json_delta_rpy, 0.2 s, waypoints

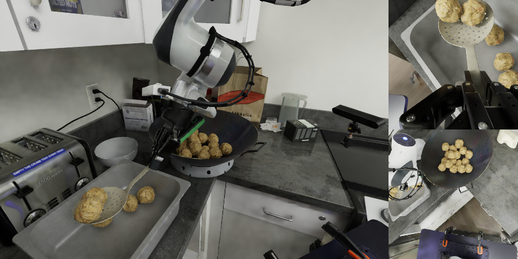R 442 282 193, -23 60 -77, 96 0 -29, 17. Camera 47 362 492, 80 -39 -46, -44 -90 1

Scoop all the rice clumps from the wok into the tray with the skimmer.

{"arm": {"position": {"x": -3.6, "y": 14.3, "z": -36.7}, "rotation": {"roll": -3.3, "pitch": 9.4, "yaw": 2.4}, "grip": 0.00}}
